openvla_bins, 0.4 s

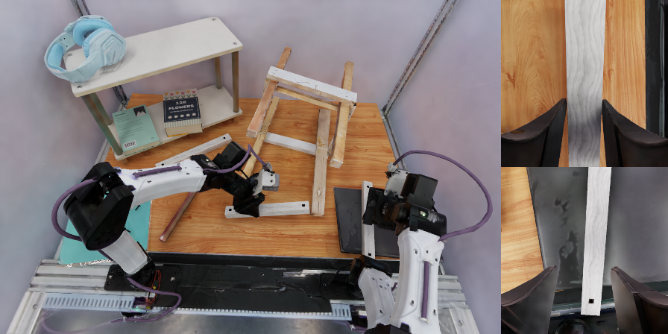R 359 147 785, 9 1 100, 98 18 -9, 56. L 21 125 823, 72 50 49, -6 74 -67, 31. Camera 846, 3 -57 -82

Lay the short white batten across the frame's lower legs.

128 128 128 128 128 128 155 144 153 150 142 126 160 0
